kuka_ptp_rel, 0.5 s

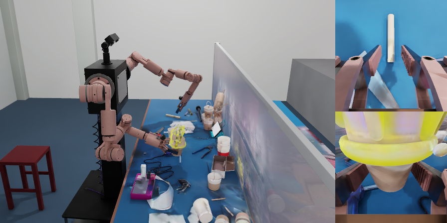R joints -89 81 36 -121 -58 83 76, 413 -256 86, 94 -7 -32, -11 -99 -9, 65. L joints -137 -68 136 -69 -62 116 158, 367 446 64, -46 20 -87, 40 92 0, 36. Camera 510 -1775 870, -10 93 -34, 99 10 0

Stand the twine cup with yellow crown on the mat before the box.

R: PTP_REL {A1 -3.68, A2 -2.52, A3 -5.37, A4 11.20, A5 -12.15, A6 -5.54, A7 12.36}
R: GRIP(62.8)
L: GRIP(38.1)
